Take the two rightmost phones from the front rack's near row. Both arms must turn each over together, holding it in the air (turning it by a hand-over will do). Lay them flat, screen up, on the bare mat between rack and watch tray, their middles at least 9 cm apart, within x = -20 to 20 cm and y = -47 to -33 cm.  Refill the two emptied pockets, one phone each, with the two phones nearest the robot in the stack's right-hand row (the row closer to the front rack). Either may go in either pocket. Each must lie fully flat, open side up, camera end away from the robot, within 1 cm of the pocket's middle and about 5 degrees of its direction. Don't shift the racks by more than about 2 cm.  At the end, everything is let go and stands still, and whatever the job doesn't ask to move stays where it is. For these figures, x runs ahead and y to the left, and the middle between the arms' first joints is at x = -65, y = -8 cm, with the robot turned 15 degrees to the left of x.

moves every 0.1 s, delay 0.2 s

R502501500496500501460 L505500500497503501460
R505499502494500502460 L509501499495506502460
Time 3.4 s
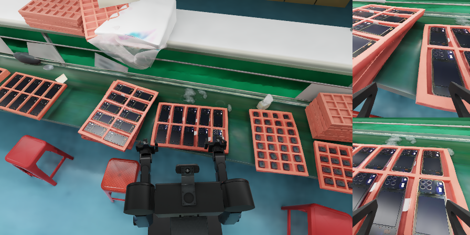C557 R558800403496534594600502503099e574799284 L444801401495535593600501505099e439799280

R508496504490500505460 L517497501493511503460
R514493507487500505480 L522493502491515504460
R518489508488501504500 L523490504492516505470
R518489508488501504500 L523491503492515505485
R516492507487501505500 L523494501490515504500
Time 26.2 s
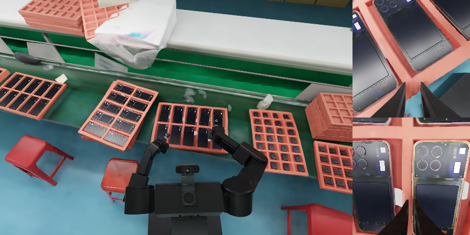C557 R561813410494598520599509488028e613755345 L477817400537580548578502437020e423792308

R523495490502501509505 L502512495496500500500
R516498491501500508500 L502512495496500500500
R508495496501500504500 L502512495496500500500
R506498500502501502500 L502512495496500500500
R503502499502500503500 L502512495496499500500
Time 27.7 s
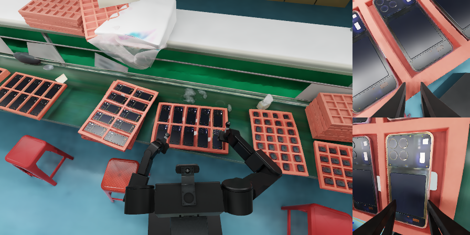C557 R573813406474594524595529489044e625754331 L477817400537580548578502437020e423792308

R503498501 L502512495496500500500
R503499501 L502512494496500500500
L502512495496500500500
L502512495496500500500
L502512495496500500500
R502507498500500499500 L502512495496500500500
R502512497499500498500 L502512495496499500500
R502511497 L502512495496499500500
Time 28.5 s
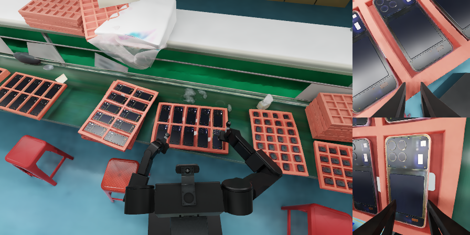C557 R574812407474594524595529489044e625754331 L477817400537580548578502437020e423792308

R500510499 L502512494496500500500
R497511500 L502512495496500500500
R497511498 L502512495496500500500
R496510497 L502512495496500500500
R493510497 L502512495496500500500
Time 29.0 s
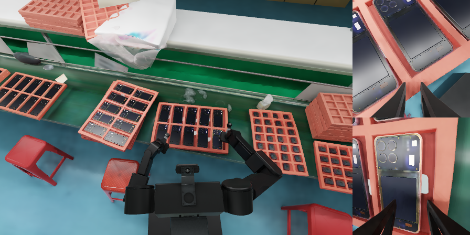C557 R577816406476594524595527487044e625755330 L477817400537580548578502437020e423792308

R493510496 L502512495496499500500
R493511494 L502512495496499500500
R493512493 L502512494496500500500
R494511494 L502512494496500500500
R494510494 L502512495497500500500
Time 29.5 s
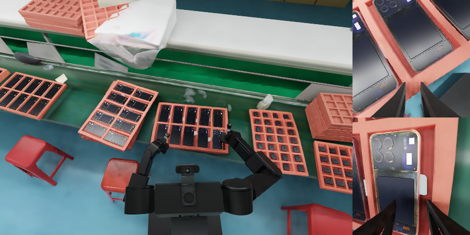C557 R576818406476594525595528488044e625755330 L477817400537580548578502437020e423792308

R495508495 L502512495496500500500
R495508495 L502512494496500500500
R495508495 L502512495496500500500
R495508495 L502512495496500500500
R496507496 L502512495496499500500
R496506496 L502512495496499500500
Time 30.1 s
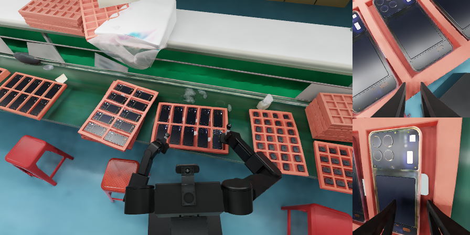C557 R576819406476594525595528488044e624756329 L477817400537580548578502437020e423792308

R496502498 L502512495496500500500
R496497500 L502512495497500500500
R495497501 L502512495496500500500
R493498502 L502512494496500500500
R492498502 L502512495496500500500
R490498502 L502512495496500500500
R489498503 L502512495496499500500
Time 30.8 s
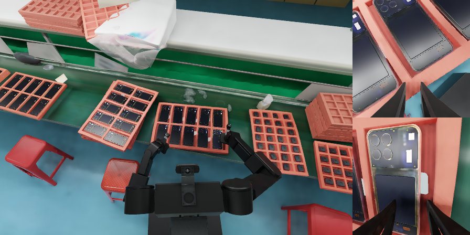C557 R576819405477594524595527487044e624756330 L477817400537580548578502437020e423792308

R487498503 L502512495496499500500
R485499503 L502512494496500500500
R485499503 L502512494496500500500
R486500502 L502512495496500500500
R485501500502498503500 L502512495496500500500
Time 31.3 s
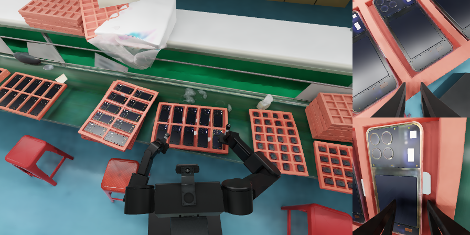C557 R575819405478595523595526486044e623757330 L477817400537580548578502437020e423792308

R483501499502498506500 L502512495496500500500
R482502495501498508500 L502512495496500500500
R500500500500500500500 L502512495496499500500
R500500500500500500500 L502512495496499500500
R504497505 L502512495496500500500
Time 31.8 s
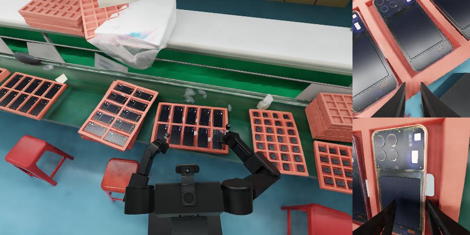C557 R574819406475593526595529486044e624757330 L477817400537580548578502437020e423792308

R502498505 L502512494496500500500
R503498505 L502512495496500500500
R503498504 L502512495496500500500
R504498504 L502512495496500500500
R503498505 L502512495496500500500
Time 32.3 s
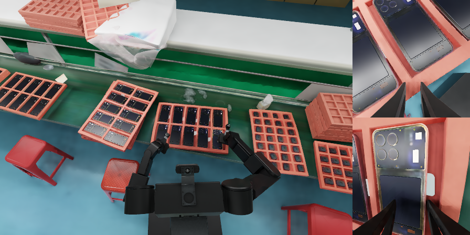C557 R573819406474593525595529487044e624757330 L477817400537580548578502437020e423792308

R503498504 L502512495496499500500
R503498504 L502512495496499500500
R502495506 L502512495497500500500
R500493507500500500500 L502512495497500500500
R499494506 L502512494496500500500
R497496506 L502512494496500500500
R494496506 L502512495496500500500
R492497506 L502512495496500500500
R491498503 L502512495496499500500
R489500500 L502512495496499500500
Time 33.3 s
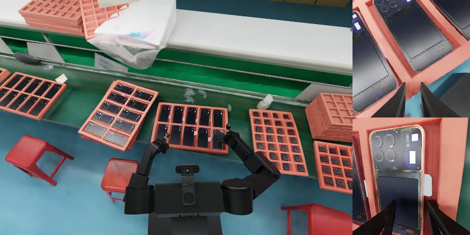C557 R574819406475594524595529486044e623757330 L477817400537580548578502437020e423792308

R487501498501498503500 L502512495497500500500
R485500498502498506500 L502512495496500500500
R485500496502498509500 L502512494496500500500
R486499494501498511500 L502512495496500500500
R485499493501498512500 L502512495496500500500
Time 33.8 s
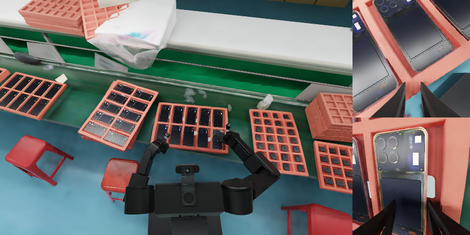C557 R573819406472592527594532486045e624758329 L477817400537580548578502437020e423792308

R483499492501498512500 L502512495496500500500
R482499490501497512500 L502512495496500500500
R480499489500496512500 L502512495496499500500
R480499488500496513500 L502512495496499500500
R479499487500496513500 L502512494496500500500
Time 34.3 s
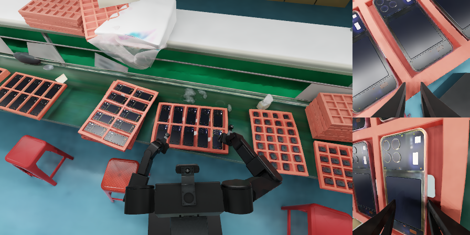C557 R574818406459586531587547486045e625759323 L477817400537580548578502437020e423792308

R479499486500496513500 L502512495496500500500
R479499486500496513500 L502512495496500500500
R479498487500496512500 L502512495496500500500
R480498488500495511500 L502512495496500500500
R483498490501495510500 L502512495497500500500
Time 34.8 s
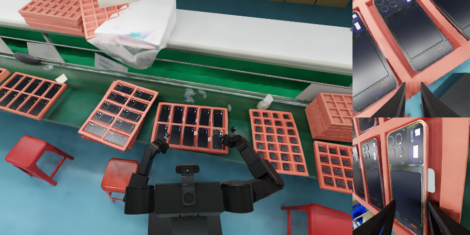C557 R573817403444576533577562487046e627761318 L477817400536580548578502437020e423792308

R486497490501496510500e496509491 L502512495497500500500
R487497491500497508500 L502512495496500500500
R488498496500498505500 L502512494496499500500
R487498499500498503500 L502512495496499500500
R487498499500498503500 L502512494496500500500
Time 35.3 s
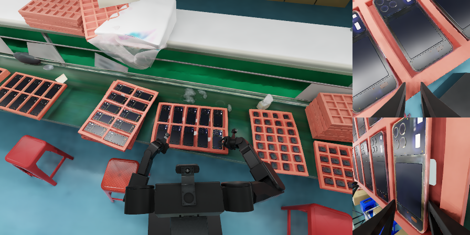C557 R573816401436570532571569490046e627762314 L477817400536580548578502437020e423792308

R487498499500498503500 L502512494497500500500
R487498499500498503500 L502512495497500500500
R488498499500498502500 L502512494496500500500
R488498499500498502500 L502512494496500500500
R488498499500498503500 L502512495496500500500
R491496500500499502500 L502512495496500500500
R496495501 L502512495496500500500
R501492503500499498500 L502512495496500500500
R507490506500500495500 L502512495497500500500
R506490506501500495500 L502512495496499500500
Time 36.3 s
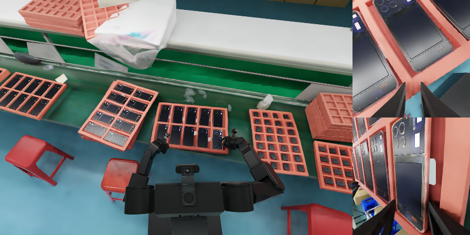C557 R573816400436570531571570488046e627762314 L477817400536580548578502437020e423792308

R505491508501499490500 L502512495496499500500
R505491511500498483500 L502512494496500500500
R505489513500498481500 L502512494496500500500
R504488514500498482500 L502512495497500500500
R501488510501498490500 L502512495497500500500
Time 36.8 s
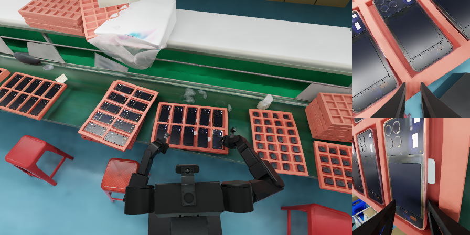C557 R574817401449581528581556485045e627761318 L477817400536580548578502437020e423792308

R499488509501498492500 L502512494496500500500
R501490508500498489500 L502512494496500500500
R499486511501497487500 L502512495496500500500
R499485512501498488500 L502512495496500500500
R496488509501498493500 L502512495496500500500
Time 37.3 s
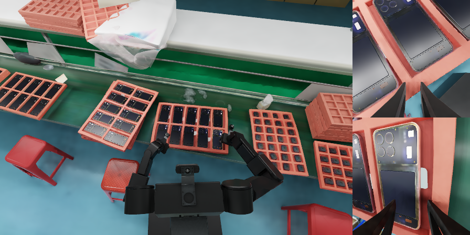C557 R577815405470592524593534485045e626757326 L477817400536580548578502437020e423792308

R494491506502498498500 L502512495497499500500
R496494504 L502512495496500500500
R498494504 L502512494496500500500
R498494504 L502512495496500500500
R498494504 L502512495496500500500
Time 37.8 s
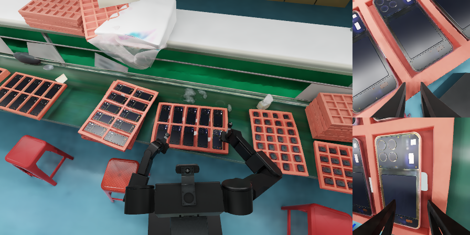C557 R576814406475594523595528485045e625755330 L477817400536580548578502437020e423792308

R498494504 L502512495496500500500
R499495503 L502512495496500500500
R500498501 L502512495496499500500
L502512495496499500500
L502512494496500500500
R498505499500499499500 L502512494497500500500
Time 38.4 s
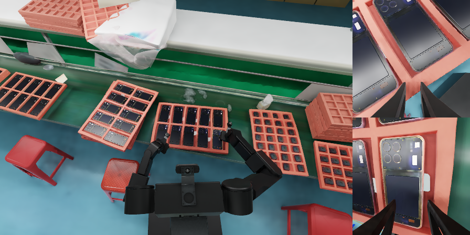C557 R575813406475594524595528487045e625755330 L477817400536580548578502437020e423792308

R496510498500498498500 L502512495497500500500
R495508497 L502512494496500500500
R497510498 L502512494496500500500
R500511499 L502512495496500500500
R500511498 L502512495496500500500
R501512497 L502512495496500500500
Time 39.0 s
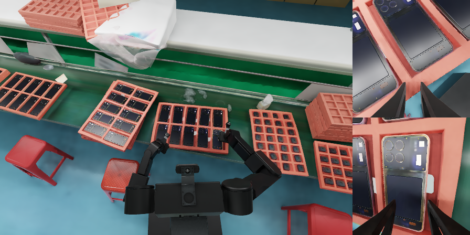C557 R574814407476594525596527490045e624755330 L477817400536580548578502437020e423792308

R502513495 L502512495496499500500
R502514494 L502512495496499500500
R501514492 L502512495497500500500
R501513492 L502512495497500500500
R501511493 L502512494496500500500
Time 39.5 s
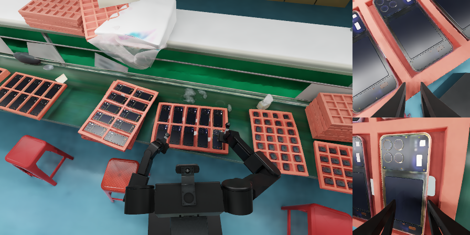C557 R574817406476594526596527490045e624757330 L477817400536580548578502437020e423792308

R501508496 L502512494496500500500
R501506497 L502512495496500500500
R501506497 L502512495496500500500
R501506497 L502512495496500500500
R501506497 L502512495496500500500
R501505498 L502512495496499500500
R501503499 L502512495496499500500
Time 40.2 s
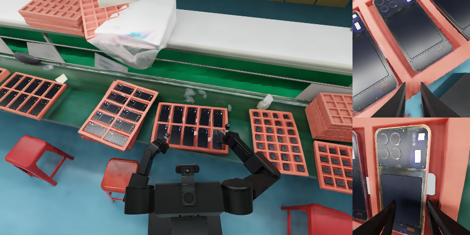C557 R573819405476594525596527489045e624757329 L477817400536580548578502437020e423792308

L502512495496500500500
L502512494497500500500
L502512495496500500500
L502512494496500500500
R499499501 L502512495496500500500
R498496502499501500500 L502512495496500500500
R496496503 L502512495496500500500
R495497503 L502512495496500500500
R493498502 L502512495496499500500
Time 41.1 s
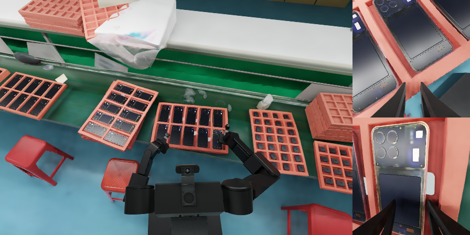C557 R574819405477594524596527488045e623758330 L477817400536580548578502437020e423792308

R492499502 L502512495496499500500
R490501501501499502500 L502512495497500500500
R489502499501499503500 L502512495497500500500
R488502498501499506500 L502512494496500500500
R486503494500499509500 L502512494496500500500
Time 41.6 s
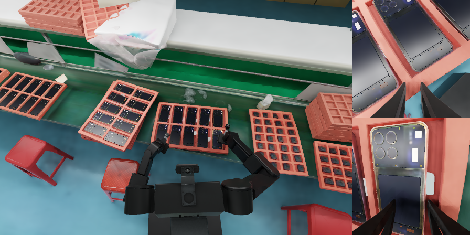C557 R573819405477594525596526487045e623758330 L477817400536580548578502437020e423792308

R486502492501499510500 L502512495496500500500
R484502491501498511500 L502512494496500500500
R482502489500498512500 L502512495496500500500
R481503488499498513500 L502512495496500500500
R480502487499497513500 L502512495496499500500
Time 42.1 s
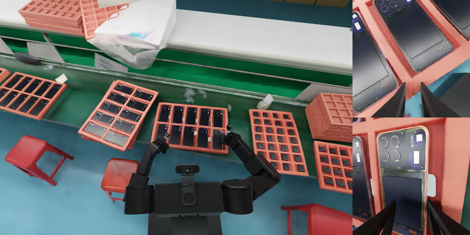C557 R573818406466589530591539486045e624759325 L477817400536580548578502437020e423792308

R478502485499496513500 L502512495496500500500
R477502483499496514500 L502512495497500500500
R476502482499495514500 L502512495497500500500
R476502481499494514500 L502512494496500500500
R476502480499495514500 L502512494496500500500
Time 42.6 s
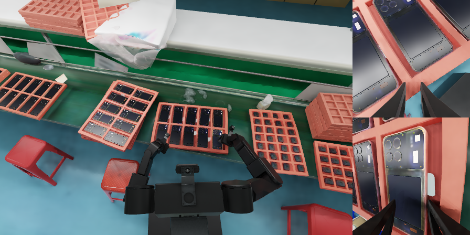C557 R573817405452581533583554487046e626761320 L477817400536580548578502437020e423792308

R477502481499495512500 L502512495496500500500
R478502482499495511500 L502512495496500500500
R481501484498495511500 L502512495496500500500
R484500484498495511500 L502512495496500500500
R486500487498496508500 L502512495496500500500
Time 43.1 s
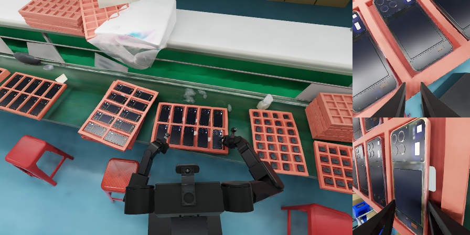C557 R573817403441573534575565489046e627762316 L477817400536580548578502437020e423792308

R487501490499497504500 L502512495496500500500
R488501492499497503500e496506496 L502512495496500500500
R488501492499497502500 L502512495496500500500
R489501493499498502500 L502512495496500500500
R488501494499498502500 L502512495496500500500
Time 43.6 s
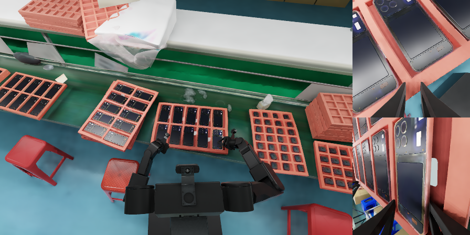C557 R572816400435569532570570490046e627763314 L477817400536580548578502437020e423792308

R489501494499498502500 L502512495497500500500
R488501494499498502500 L502512495496500500500
R488501494499498502500 L502512494496500500500
R490495497499498503500 L502512495496500500500
R492490500500497504500 L502512495497500500500
R491484501500498504494 L502512495497500500500
R491479503501499503494 L502512494496500500500
R489474504503498503500 L502512494496500500500
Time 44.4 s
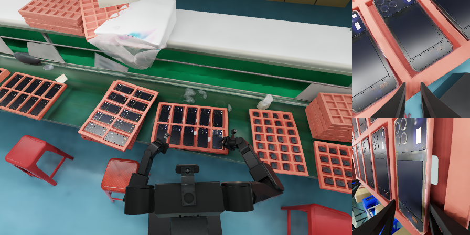C557 R571816400434569530570571489045e627763313 L477817400536580548578502437020e423792308

R487469503504496504500 L502512495496500500500
R486469504504496504500 L502512495496500500500
R490471507504498502500 L502512495496500500500
R493474508503499500500 L502512495497500500500
R491476508504499499500 L502512495497500500500
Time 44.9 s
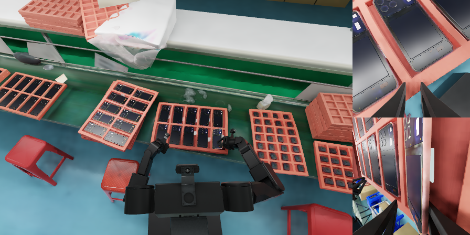C557 R569812399432568528568573488041e627763314 L477817400536580548578502437020e423792308

R492481508504499497493 L502512494496500500500
R493488506503498494493 L502512494496500500500
R494493504502498493489 L502512495496500500500
R493495503501498494492 L502512494496500500500
R494494502502498497500 L502512495497500500500
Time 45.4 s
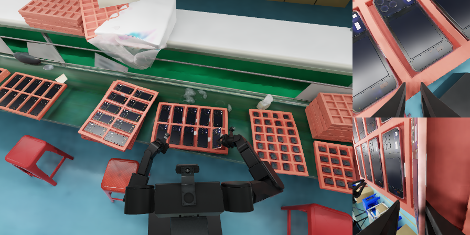C557 R567809400437572529572568488032e627762315 L477817400536580548578502437020e423792308

R495494503502498498491 L502512495496500500500
R496496502502498496491 L502512495496500500500
R495495502502498498495 L502512495497500500500
R495494502502498499482 L502512495497500500500
R497494503502498499482 L502512494496500500500
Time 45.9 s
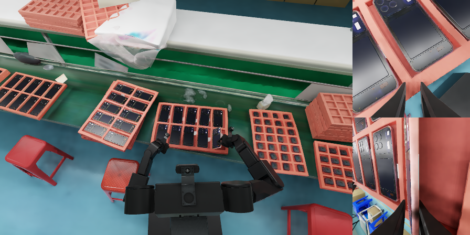C557 R568812400443577528577562487017e627761317 L477817400536580548578502437020e423792308

R499496502501499499491 L502512494496500500500
R501497502500499499492 L502512495497500500500
R501497502500499499492 L502512495496500500500
R501497502 L502512494496500500500
R501497502 L502512495496500500500
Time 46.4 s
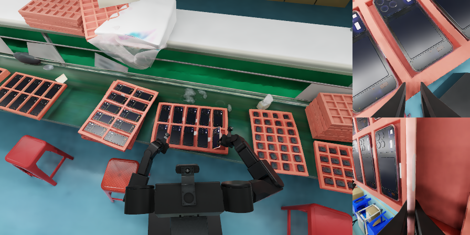C557 R566811400443577528578562489008e626761318 L477817400536580548578502437020e423792308

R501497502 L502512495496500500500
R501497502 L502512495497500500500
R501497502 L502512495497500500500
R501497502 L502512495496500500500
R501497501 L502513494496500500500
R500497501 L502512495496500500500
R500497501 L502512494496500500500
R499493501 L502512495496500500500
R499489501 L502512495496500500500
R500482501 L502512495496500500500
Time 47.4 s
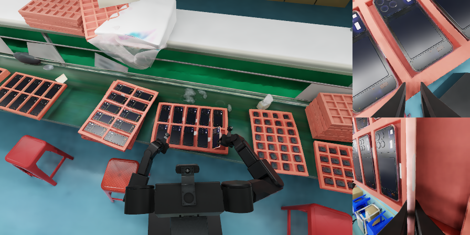C557 R566811400443578527578561489008e627761318 L477817400536580548578502437020e423792308

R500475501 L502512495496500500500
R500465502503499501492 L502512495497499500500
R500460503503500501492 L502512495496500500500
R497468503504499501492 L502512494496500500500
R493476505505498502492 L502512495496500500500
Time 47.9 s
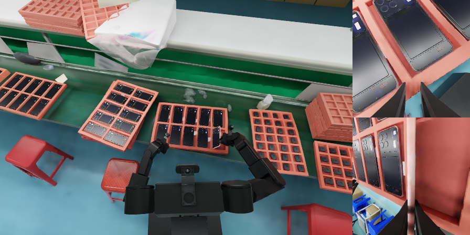C557 R568806400445580526579559486008e628758319 L477817400536580548578502437020e423792308

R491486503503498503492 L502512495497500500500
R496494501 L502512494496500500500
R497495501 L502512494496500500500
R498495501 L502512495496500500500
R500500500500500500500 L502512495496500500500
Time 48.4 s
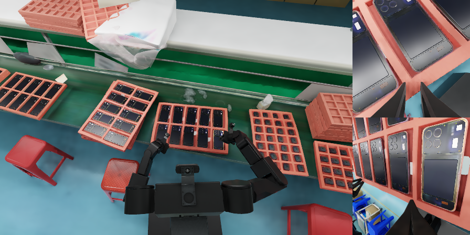C557 R568800400445579527579560489000e630756319 L477817400536580548578502437020e423792308

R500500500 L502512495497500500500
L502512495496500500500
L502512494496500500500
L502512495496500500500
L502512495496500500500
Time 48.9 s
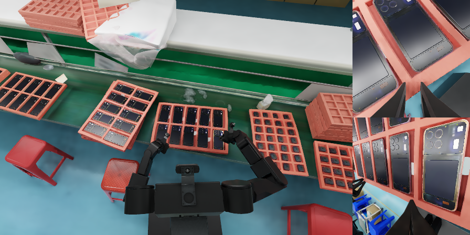C557 R568799401444578528579560489000e629756320 L477817400536580548578502437020e423792308

L502512495496500500500
L502512495496500500500
L502512495497499500500
L502512495496500500500
R501502504499500497540 L502512494496500500500
R502504507496499494540 L502512495496500500500
R501506513493497490540 L502512495497500500500
R504511517491497485540 L502512495496500500500
R505513519490498484540 L502512494496500500500
R505513518490498485527 L502512495496500500500
R506515517489498485510 L502512495496500500500
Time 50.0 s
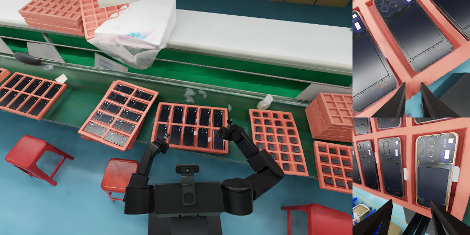C557 R569800406458589518589544488063e626753331 L477817400536580548578502437020e423792308

R507515517489498484500 L502512495496500500500
R507514518489498484500 L502512494496500500500
R508514518489498484500e476475540 L502512495496500500500
R508517515491499486500e477476535 L502512495496500500500
R510516511493500488500 L502512495496500500500
